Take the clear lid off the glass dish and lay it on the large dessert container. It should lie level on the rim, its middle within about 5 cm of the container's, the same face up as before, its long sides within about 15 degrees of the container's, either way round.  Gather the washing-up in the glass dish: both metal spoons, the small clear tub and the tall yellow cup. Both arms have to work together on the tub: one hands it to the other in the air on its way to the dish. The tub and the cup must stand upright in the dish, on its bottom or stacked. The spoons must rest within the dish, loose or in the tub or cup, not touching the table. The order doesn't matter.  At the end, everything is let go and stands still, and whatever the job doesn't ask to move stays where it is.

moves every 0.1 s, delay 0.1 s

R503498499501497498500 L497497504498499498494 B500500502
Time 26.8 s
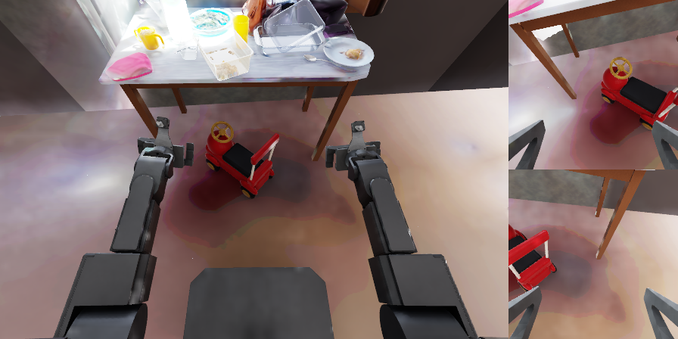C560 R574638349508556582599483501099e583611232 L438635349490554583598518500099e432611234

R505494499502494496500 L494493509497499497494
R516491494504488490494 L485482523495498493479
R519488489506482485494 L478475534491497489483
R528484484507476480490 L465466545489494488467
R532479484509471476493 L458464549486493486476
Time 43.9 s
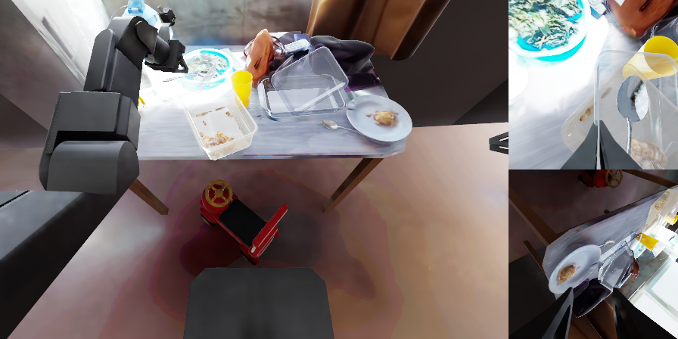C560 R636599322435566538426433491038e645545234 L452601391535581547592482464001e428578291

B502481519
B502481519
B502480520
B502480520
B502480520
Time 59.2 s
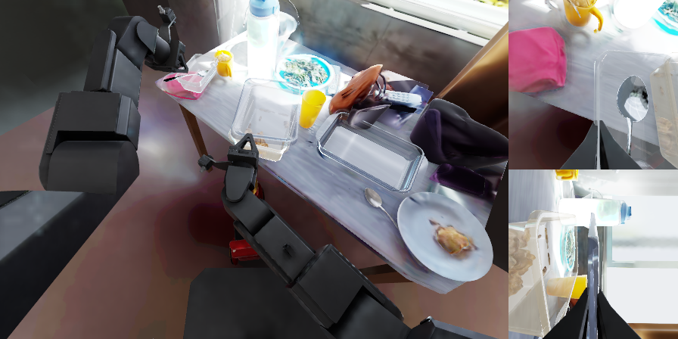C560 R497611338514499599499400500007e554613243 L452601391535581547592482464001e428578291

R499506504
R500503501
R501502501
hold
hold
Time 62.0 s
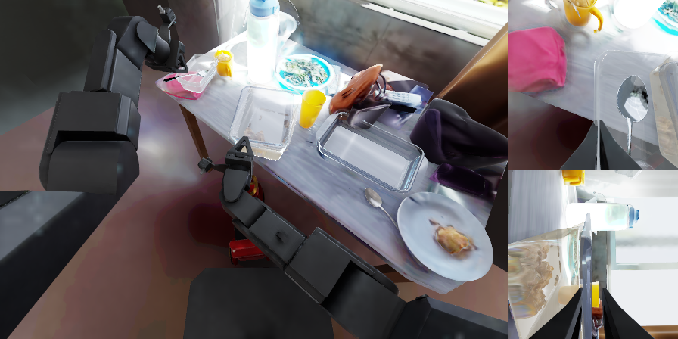C560 R496619342515498599501400498019e555611250 L452601391535581547592482464001e428578291

R503504466495501502500e512505482
R507497456493501505500
R524483454487507515500
R535472457483510521500
R552465464484513523500e521504455
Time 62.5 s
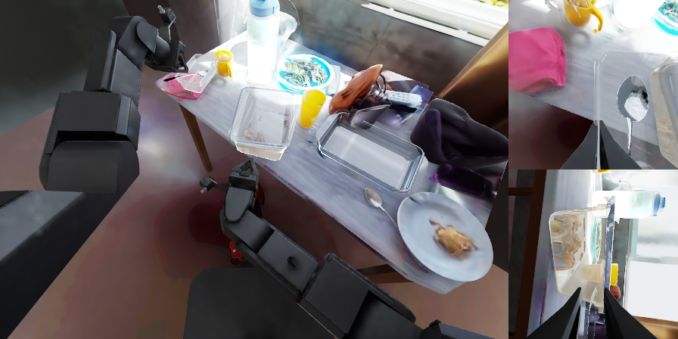C560 R503623323521525594512403523021e561613238 L452601391535581547592482464001e428578291

R560468468484514523500e521501459
R565477476485514520500
R566486480484514520500
R571494485484514517500
R574496488485515515500
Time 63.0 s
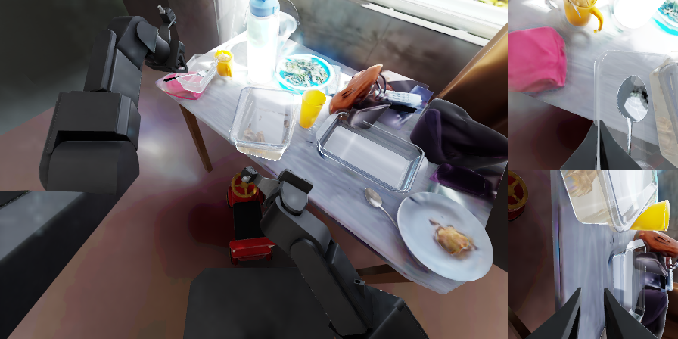C560 R531620310522567571550430550021e569614221 L452601391535581547592482464001e428578291

R573499488484515515500e504497478
R573501488484514514500e501498484
R573502487484516514500
R572519489483515513500
R550512498492510505500
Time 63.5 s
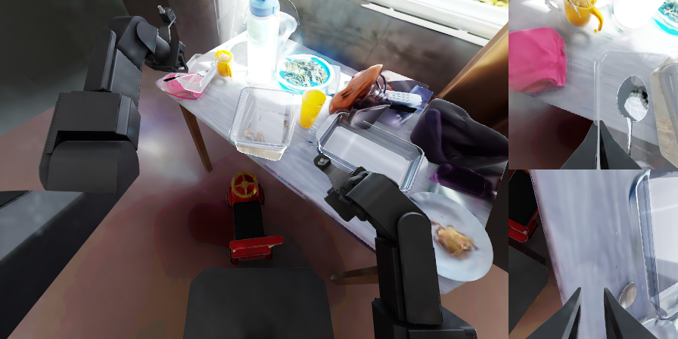C560 R562625303509591541576468556021e574612214 L452601391535581547592482464001e428578291

R526503499496505499500e506489498
R501490499e487491498
R497485500501503502500e487488498 L499500498
R504480501e507485500 L499498497
R530488495492506505500e611444515 L499498497e500491498
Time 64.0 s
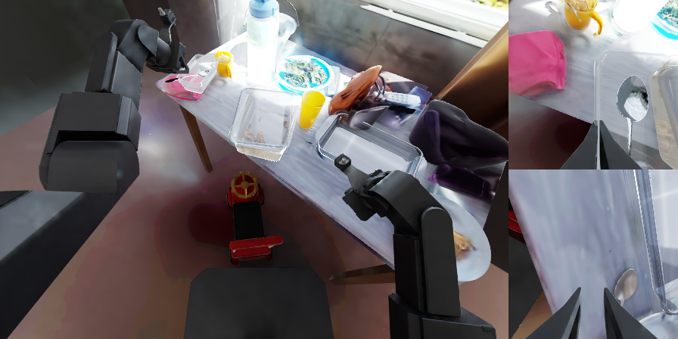C560 R568629303511593536579470554021e587607215 L452602392536580549592481465001e428578291

R552496489484508512500 L499499497
R575505484480505503500e621423515 L499502497
R566506490484506501500 L500504497
R521506495491505508500 L500505497
R520503500496504503500e520478504 L500506497
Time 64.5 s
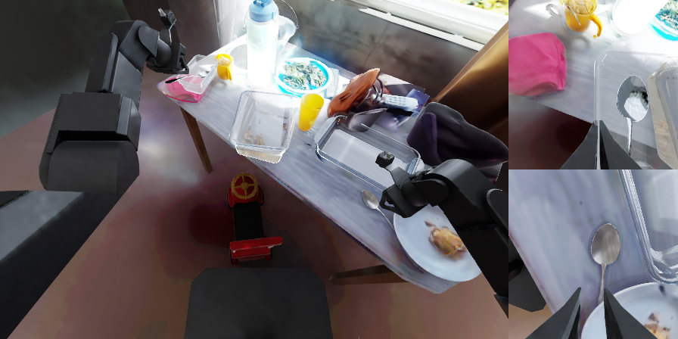C560 R588632298495599511588499548021e622587220 L452602392535580549592481465001e428578291

R513498501e519480504 L500506497
R510497499499500497500 L500506497
R496498501 L500505498
R495498501 L500503499
R496497502
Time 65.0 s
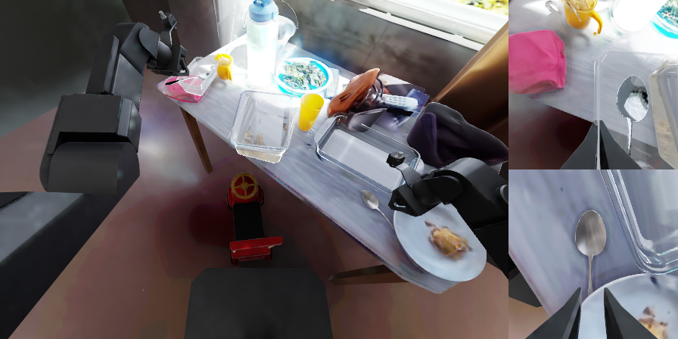C560 R592632298495599509589501546021e626583220 L452604391535580548592481465001e428578291

R496497502
R497497501
R498498501
R499498501
R499498501
R499498501
R500498501
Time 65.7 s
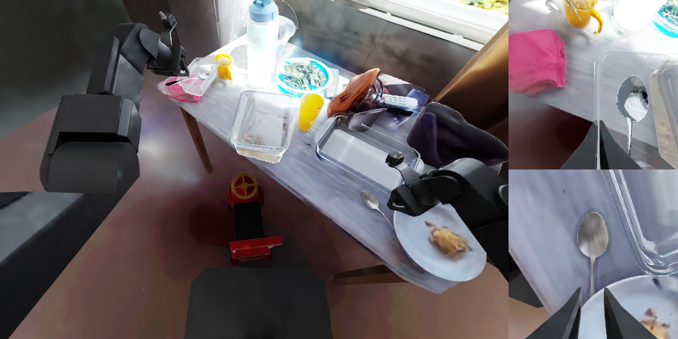C560 R592632298494599509589501546021e626583220 L452604391535581548592481465001e428578291

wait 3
R500506500
R500513500
R498527499500501500500e505494506
R499540497e505495508
R505535493495499497500
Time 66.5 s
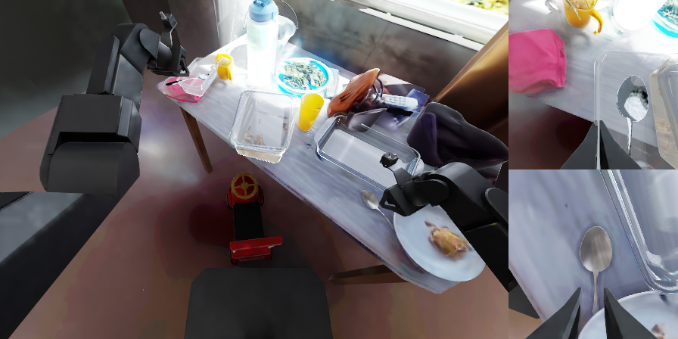C560 R589639299493599513589500546021e626584221 L452604391535581548592481465001e428578291

R507525496497501498500
R504515499
R501513496e504494506
R501511496e506492507
R505509495497500499500
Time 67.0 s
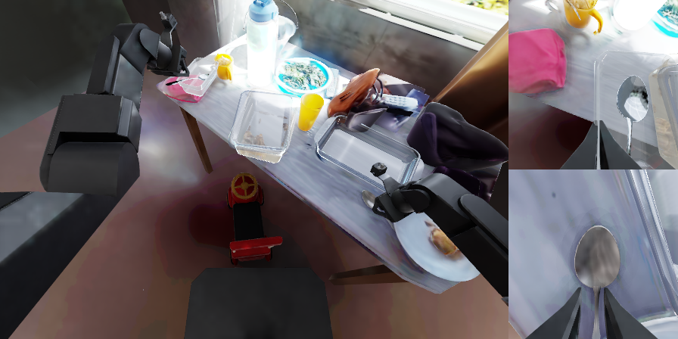C560 R589647299494599513589499546021e626583223 L452604391535581548592481465001e428578291

R506506497
R504505497
R503504497498500500494
R503503497498500500494
R503503497498501500489
